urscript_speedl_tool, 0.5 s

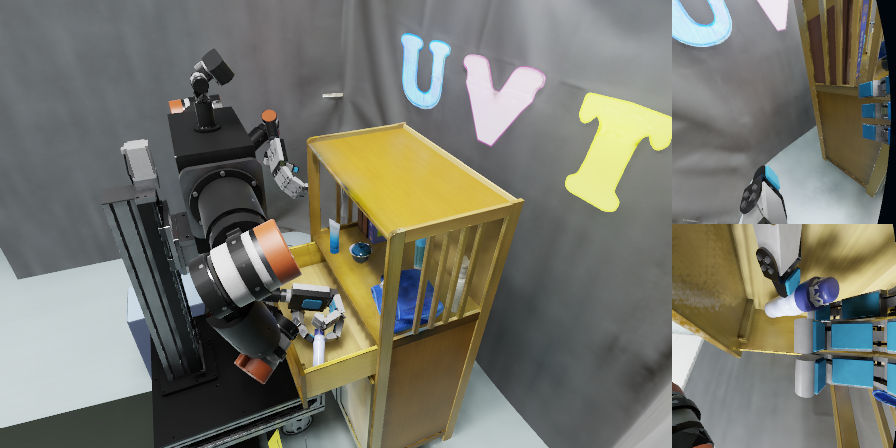R -44 976 808, 10 40 -91, -94 33 5, 0, tips -98 -68 134, -94 -103 131, -48 -82 81, -24 -98 77. L -160 819 1589, 86 38 35, 37 0 -93, 144, tips -105 36 147, -157 205 127, -127 221 126, -94 234 127. Camera 1076, 0 56 83, 100 0 0

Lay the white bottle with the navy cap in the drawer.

speedl(in_tool([-0.013, 0.007, 0.006, 0.00, -0.01, 0.00]), a=5) # right
rq_move(208) # right
set_thumb([0.000, -0.002, -0.001]) # right
set_index([0.000, 0.000, 0.000]) # right
set_middle([-0.020, -0.038, 0.060]) # right
set_ring([-0.018, -0.039, 0.063]) # right
speedl(in_tool([0.000, 0.000, 0.000, 0.00, 0.00, 0.00]), a=5) # left
rq_move(1) # left
set_thumb([0.000, 0.000, 0.000]) # left
set_index([0.000, 0.000, 0.000]) # left
set_middle([0.000, 0.000, 0.000]) # left
set_ring([0.000, 0.000, 0.000]) # left
